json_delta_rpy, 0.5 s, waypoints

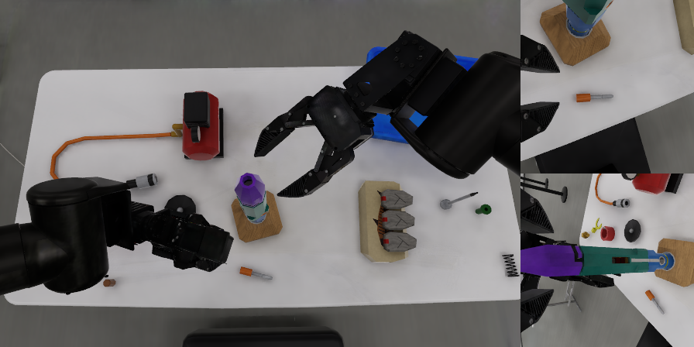R 448 -15 328, -37 67 -65, -88 -48 1, 65. L 345 90 120, -13 -39 -91, -96 29 1, 34. Camera 302 -1 849, 27 1 -96, 0 -100 -1

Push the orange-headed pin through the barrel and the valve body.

{"right": {"position": {"x": -8.3, "y": 15.4, "z": -53.6}, "rotation": {"roll": -5.4, "pitch": -3.1, "yaw": 3.0}}, "left": {"position": {"x": -34.3, "y": -35.4, "z": -71.4}, "rotation": {"roll": 8.2, "pitch": -2.9, "yaw": 3.0}}}
